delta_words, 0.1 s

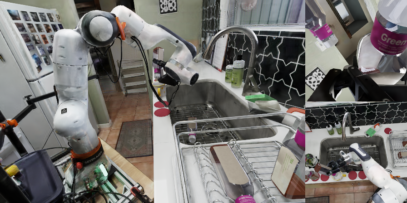R 7 207 1018, -51 -15 85, -71 -49 -51, 60. Camera 675, -6 44 90, 99 13 0

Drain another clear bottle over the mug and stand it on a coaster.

R close 40
